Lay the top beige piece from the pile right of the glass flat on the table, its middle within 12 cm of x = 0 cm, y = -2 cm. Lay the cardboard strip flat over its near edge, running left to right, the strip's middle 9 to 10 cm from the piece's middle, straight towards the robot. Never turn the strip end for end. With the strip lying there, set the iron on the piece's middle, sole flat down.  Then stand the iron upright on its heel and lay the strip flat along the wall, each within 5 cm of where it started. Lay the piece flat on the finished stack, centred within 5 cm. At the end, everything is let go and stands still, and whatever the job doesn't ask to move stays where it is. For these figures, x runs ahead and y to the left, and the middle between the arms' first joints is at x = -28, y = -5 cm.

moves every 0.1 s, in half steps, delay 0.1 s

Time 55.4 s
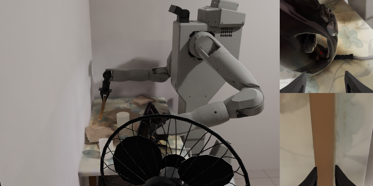C520 R426714776490599494401490495022e540664793 L524684598504546589592532479049e624624550

R464556490500492478490e426474465
R476536488498496488490e454484476
R486514492
R496506498
R500504500
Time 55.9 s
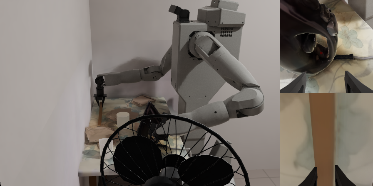C520 R421722774501600493400501491022e528660788 L524684598504546589592532479049e624624550

hold
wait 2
R500500500500500500514
R500500500500500500514
R500500500500500500513
hold
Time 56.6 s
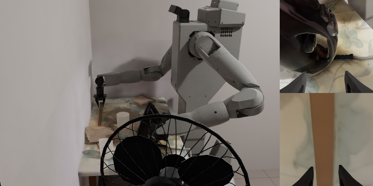C520 R421722774501600493400501491034e528660788 L524684598504546589592532479049e624624550

hold
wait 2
R504484498
R510466494498502500500
R536454480492512502500
R560452472488524504500
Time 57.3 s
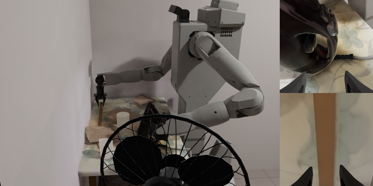C520 R422716772500599490400499495034e533661790 L524684598504546589592532479049e624624550

R596466459484532502500e596526549
R618482449480536500500e616528549
R626482445478538500500
R630474445476542502500e638532527
R620472441476540502500e630528517
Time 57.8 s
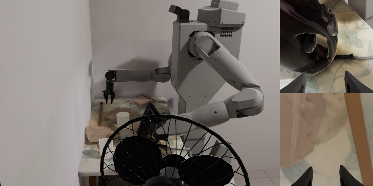C520 R444708761492596475403498525034e554667797 L524684598504546589592532479049e624624550

R616474443476536502500e626526509
R584486461484524500500e590518503
R552496480492514500500e554510500
R522504490
hold
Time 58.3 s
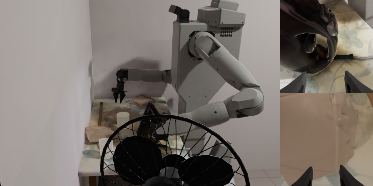C520 R458706756488594468407501537034e568670799 L524684598504546589592532479049e624624550

R498496500
R498496500
R498496500
hold
R500500496e500500500
R504506486498500502500e506502496
R508512470494502504500e516506492
R518518450488502506500e530512486
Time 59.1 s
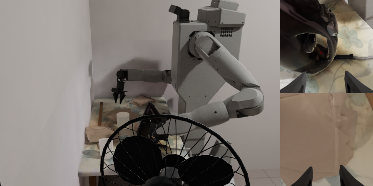C520 R456706753484593466408498539034e571671797 L524684598504546589592532479049e624624550

R530526434484504508500e544516480
R539532424482506508500e556518476
R547532416482508508500e562518474
R549528412480512508500e566516472
R553522412478516506500e572514470
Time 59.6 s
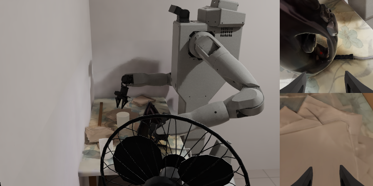C520 R462711737472585456411495546034e581674792 L524684598504546589592532479049e624624550

R559520414476518504500e578512465
R563516416476520504500e584510463
R569514420478524502500e588506463
R572512428478528498500e590502463
R574508435480528496500e588498463
